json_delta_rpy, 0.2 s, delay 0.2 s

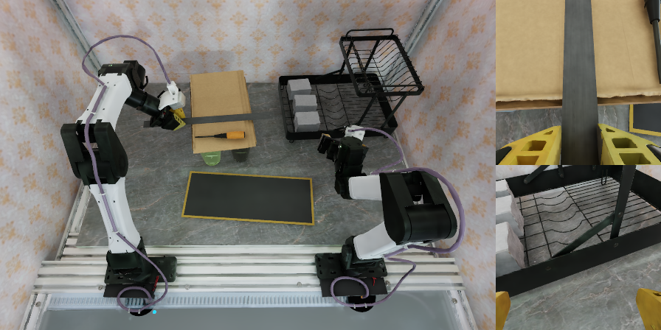R 384 -330 96, 88 -23 -41, -29 -95 -9, 96. L 428 197 168, 3 -70 -71, -100 -6 1, 27. Camera -131 -2 854, 49 -1 -87, -2 -100 0

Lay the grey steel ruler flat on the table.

{"left": {"position": {"x": 0.1, "y": 6.1, "z": 15.1}, "rotation": {"roll": -0.2, "pitch": -1.3, "yaw": 3.7}, "grip": 0.18}}
